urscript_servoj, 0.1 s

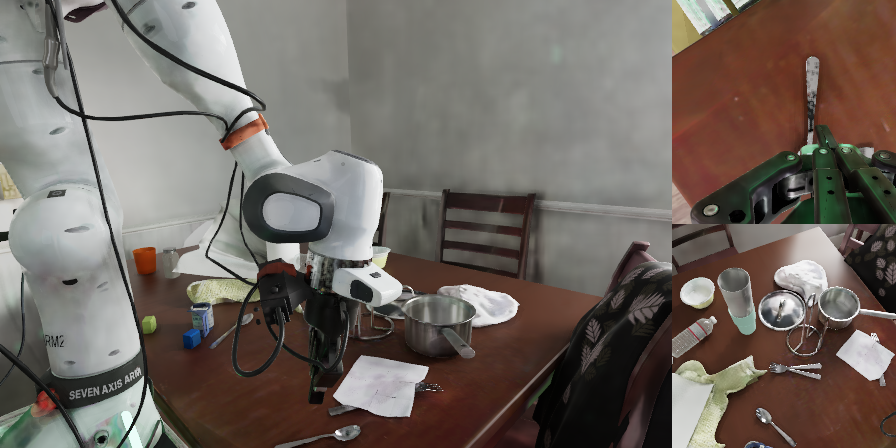R joints -19 -9 -27 -163 -10 142 -4, 213 -223 81, -18 12 -98, 55 84 0, 0. Camera -122 -620 443, 69 70 -21, 71 -71 -4
servoj([-0.3383, -0.1641, -0.4788, -2.8369, -0.1699, 2.4860, -0.0625])
rq_move(255)

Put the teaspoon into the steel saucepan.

servoj([-0.3091, -0.0950, -0.4845, -2.8041, -0.1198, 2.5173, -0.0807])
rq_move(177)
